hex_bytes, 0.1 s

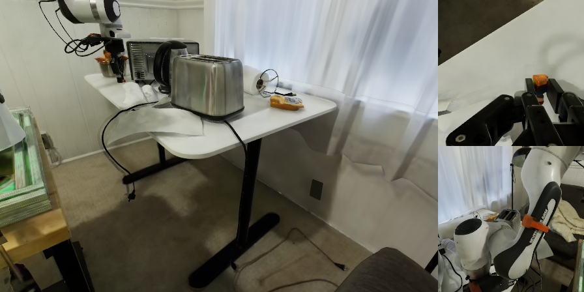R -435 221 1017, 0 100 1, -13 -1 99, 21. Camera 279, 2 47 88, 100 -3 0

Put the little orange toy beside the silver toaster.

8028027FA800800800FFF
